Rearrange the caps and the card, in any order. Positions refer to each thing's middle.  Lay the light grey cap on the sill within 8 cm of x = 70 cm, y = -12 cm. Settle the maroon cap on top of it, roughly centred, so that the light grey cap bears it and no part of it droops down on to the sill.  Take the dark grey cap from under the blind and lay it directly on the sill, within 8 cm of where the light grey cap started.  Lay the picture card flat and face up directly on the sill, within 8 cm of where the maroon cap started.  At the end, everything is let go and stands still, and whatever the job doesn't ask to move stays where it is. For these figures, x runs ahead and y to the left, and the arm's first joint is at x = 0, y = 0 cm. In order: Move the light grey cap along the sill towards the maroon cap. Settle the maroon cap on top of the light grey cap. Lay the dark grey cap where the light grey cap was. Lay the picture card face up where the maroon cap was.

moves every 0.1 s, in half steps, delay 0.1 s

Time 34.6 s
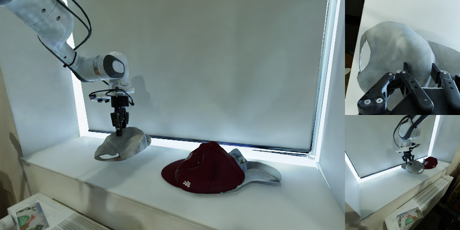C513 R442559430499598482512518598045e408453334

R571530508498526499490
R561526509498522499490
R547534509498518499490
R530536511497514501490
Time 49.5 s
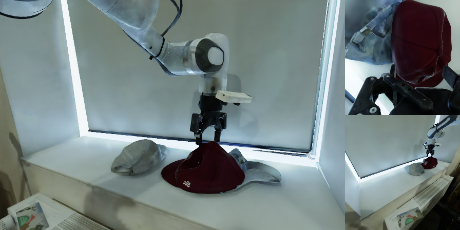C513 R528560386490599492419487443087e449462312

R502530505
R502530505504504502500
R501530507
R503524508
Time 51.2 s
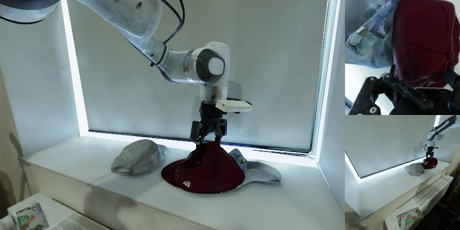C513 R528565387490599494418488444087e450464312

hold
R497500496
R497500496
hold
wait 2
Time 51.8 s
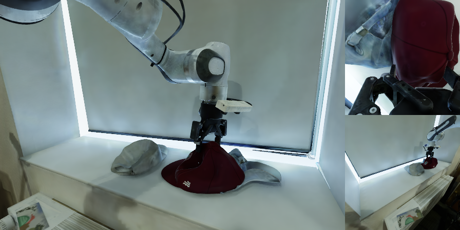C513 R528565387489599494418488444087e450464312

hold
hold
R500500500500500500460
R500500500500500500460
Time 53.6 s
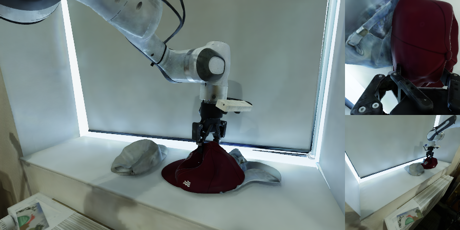C513 R528565387489599493418487444070e450464312

R500428500
R496414498
R495426497
R493444496
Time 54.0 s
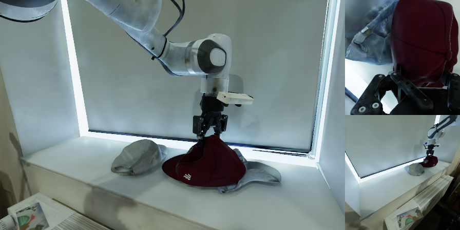C513 R529558388489599494418488444070e450464312

R493466496
R491478495
R493482496
R493482496
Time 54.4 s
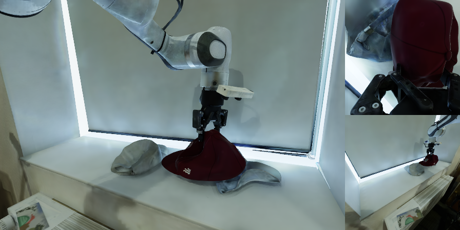C513 R529554388489599494418488444070e449462312

R494484495
R496490495
R496496495
R496502495
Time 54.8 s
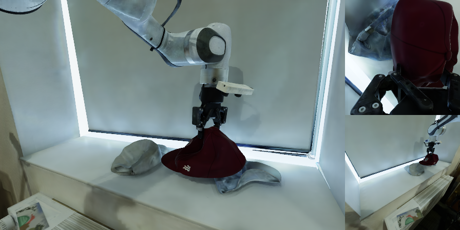C513 R528552388489599494418488444070e449461312

R496506495
R499504497
hold
R504500500
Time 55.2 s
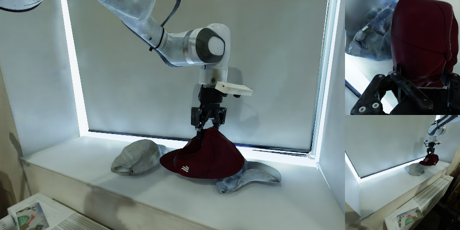C513 R527553387489599493418487444070e449460311

R506500501
R504500500
R504500500
R504502502
R504502502
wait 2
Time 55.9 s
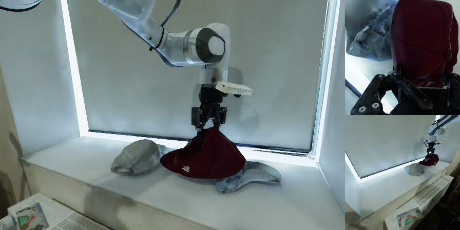C513 R528552387489599493418487444069e448460311

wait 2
R495478506
R488456510500504500490
R463436528496512503490
R437424542495520506490
R418432552492526507490
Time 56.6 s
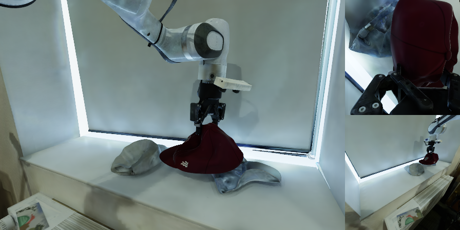C513 R525546390488599495417487446069e447458312

R416448557492528507490
R423464552490528506490
R426478547491530509490
R427486548491530509490
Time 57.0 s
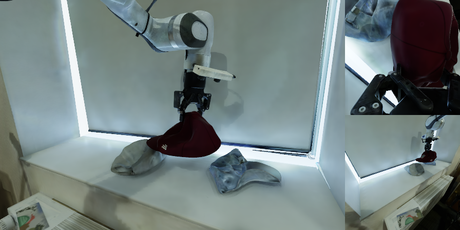C513 R512540399485599494411484457069e442455315

R433488546491530509490
R431490550491530509490
R429492553491530509490
R432496552492530507490
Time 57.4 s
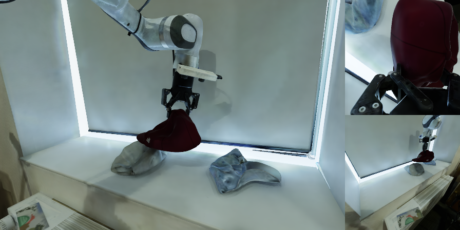C513 R502539405480598494408479467069e440455317

R431502554494530508490
R432508552494530508490
R435510550493528510490
R454512537494522508490
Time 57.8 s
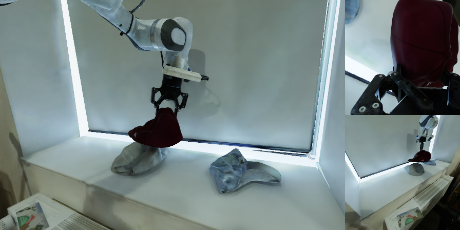C513 R489538414476597495405475481069e437455320

R464520531495518506490
R471522525495518506490
R475524525495516504490
R477524526495514504490
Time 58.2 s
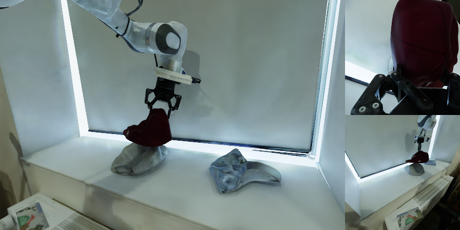C513 R484539417473596496405473487069e435455322

R480522526496512503490
R483520525498512504490
R487518525499512502490
R488518523499512502490
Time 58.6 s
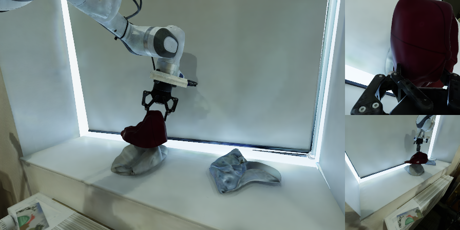C513 R481542419471596496405471491069e435456323

R489518521497510501490
R488518519497510501490
R492516516497508501490
R495514513499508502490
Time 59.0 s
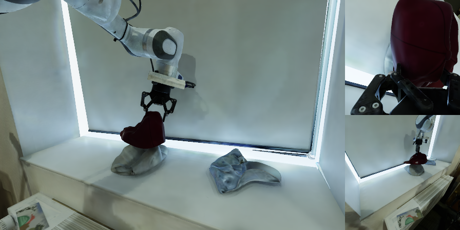C513 R479543420471596496405471493069e434457323

R498512512499506502490
R499510511499506502490
R500510509
R500510509
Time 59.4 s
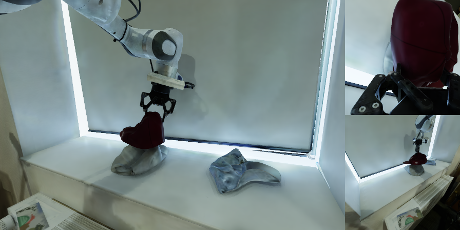C513 R479543421471596496405471493069e434457324

R502508510
R502506510
R504500509
R505498507
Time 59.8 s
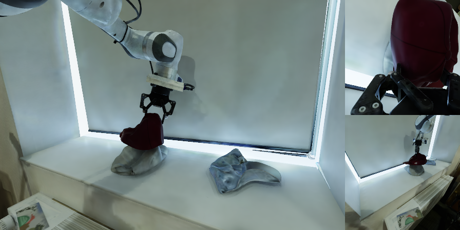C513 R478545422470595496405470496069e435458324

R505496503
R503496499
R500498496
R498498495
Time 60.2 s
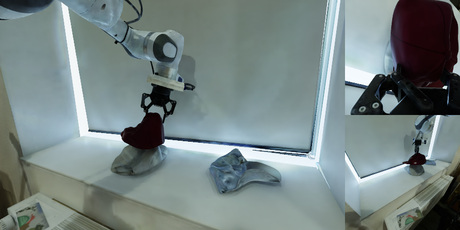C513 R479544423470595498405470496069e435459324

R497500492
R498500495
R498500495
R500500496
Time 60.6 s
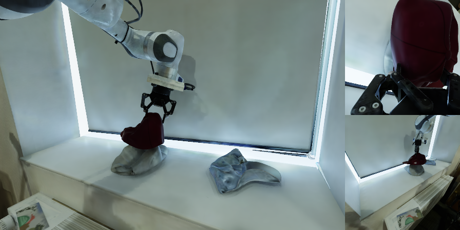C513 R479544422470595497405470496069e435459324

hold
hold
hold
hold
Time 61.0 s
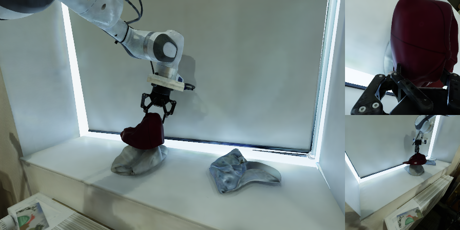C513 R479544422470595496405470496069e435459325

hold
R497520496
R494538495498498499490
R492546494
R490552497
R493548501
R494542503
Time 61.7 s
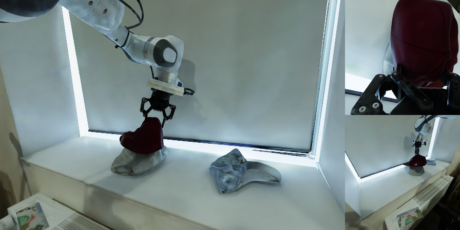C513 R478549421469595495405469496069e436460325

R495536502
R496528503
R495526502
R495524502
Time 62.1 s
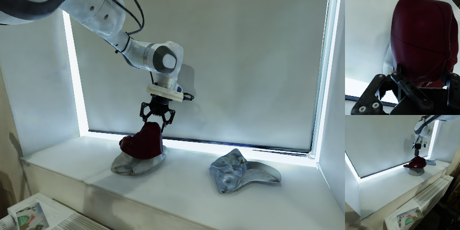C513 R477554421469595495405469496069e436461325

R494526503
R494524503
R496520503
R498514504
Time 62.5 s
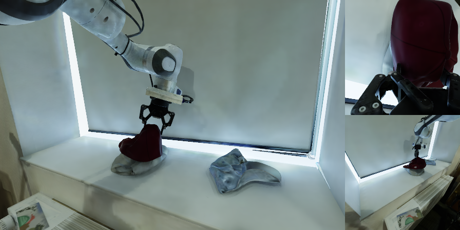C513 R476556421469595495405469496069e436461325

R499510502
R499510502
R500508500
R499504497
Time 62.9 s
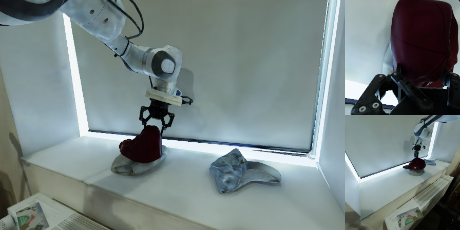C513 R476558422470595495405470496069e436461325

R500498496
R502496496
R503496495
R502496496
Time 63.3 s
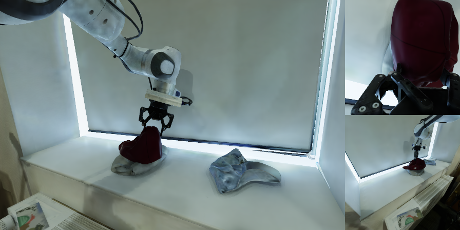C513 R476558422470595496405470495069e435461325

R502496496
hold
hold
hold
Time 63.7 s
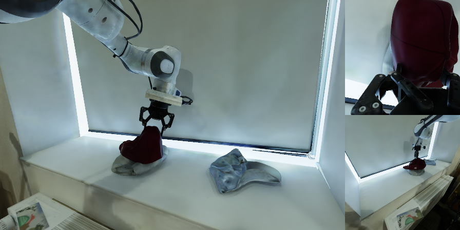C513 R477558421471596495404471495069e435460325

hold
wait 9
R497500501500500500519
R498500499500500500519
R498500499500500500519
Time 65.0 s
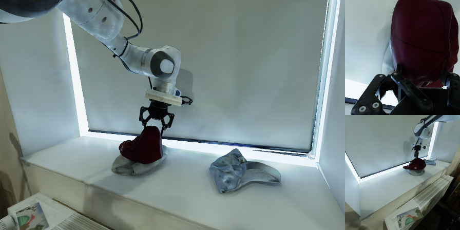C513 R476558421471596496405471495075e435460325

R498500499500500500512
hold
hold
hold
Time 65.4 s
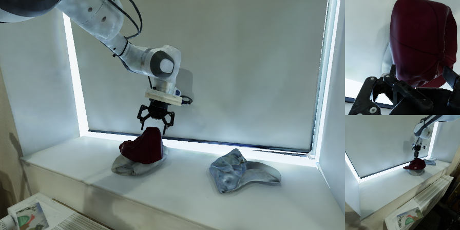C513 R476557421471596496405471495087e435460325

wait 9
R513474500
R524446501
R549414492501504494500
R573390486500506491500
R585400477501508489500
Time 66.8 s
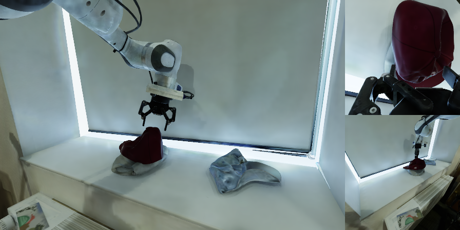C513 R481549420473596497404473496087e435458324

R588420470500508487500
R588444465499508484500
R564470473498506487500
R567484472496506486478
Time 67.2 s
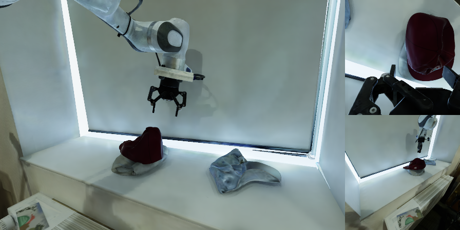C513 R493537416480598499402480500087e435454321

R573490468498506483478
R588492462498508478481
R572494470499508481492
R570500465499508481474
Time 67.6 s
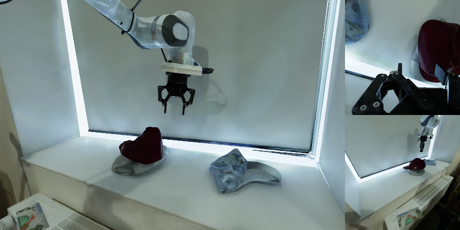C513 R502535412486599499401486503065e436453319

R572506461497508480474
R582510455496510478477
R564508464499510481488
R565514462499510481487
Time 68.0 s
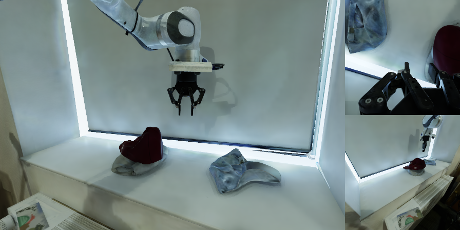C513 R514535406496600500400496508039e437451317

R567516458498512478490
R576520454496512478490
R557518464496510482500
R560522464496510482500
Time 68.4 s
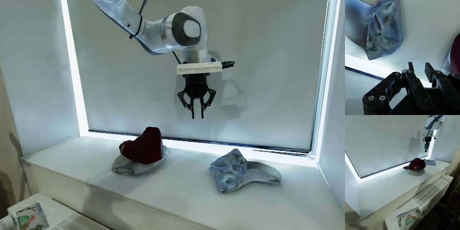C513 R525538399505600499401505512028e437450316

R564526464497512480500
R574532458496512478500
R558528467496510482500
R558534467496510482500
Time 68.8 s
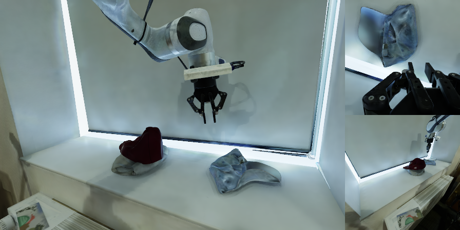C513 R534541393514599497402514517028e438450315

R563540470497510480500
R569546468496510478500
R558544476496508482500
R550548486497506485500
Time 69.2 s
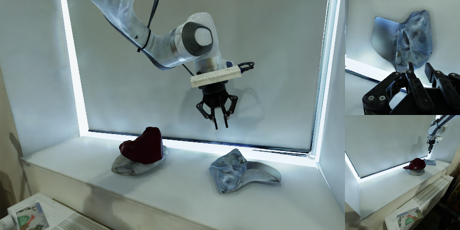C513 R541544387521598495405521521028e439451314

R542546493498506487500
R539546498497504489500
R537542499498504490500
R533538502498504490500
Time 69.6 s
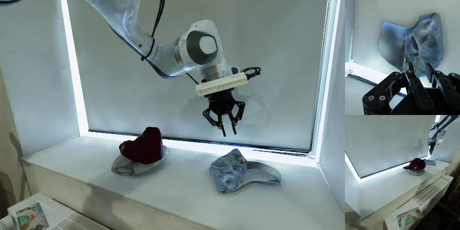C513 R547549384525597494406526523028e440453315

R529532504497502492500
R527530505497502492500
R526528507499502493500
R528528508499502493500
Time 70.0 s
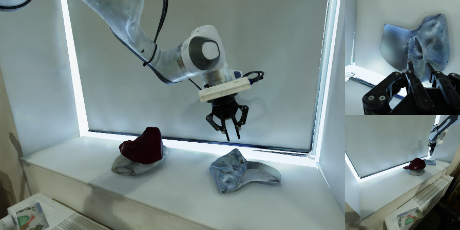C513 R549552382527596493407528524028e441454315

R528528508499502493500
R525526509499502493500
R521522511498502495500
R518518514
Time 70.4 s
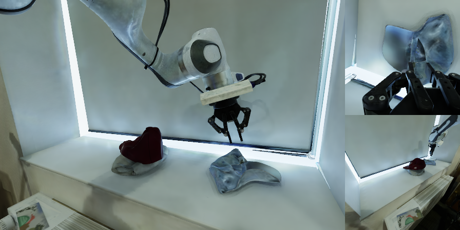C513 R550554381528596493407529525028e442455315

R517516516
R517514516
R517514516
R514512516
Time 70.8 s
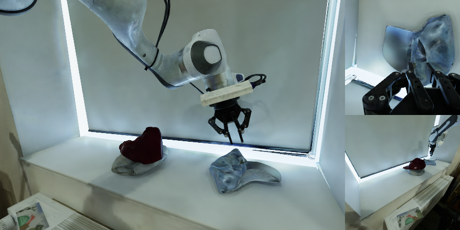C513 R551554381529595492408530525028e442456316

R512508515
R510502512
R506498505
R503496499
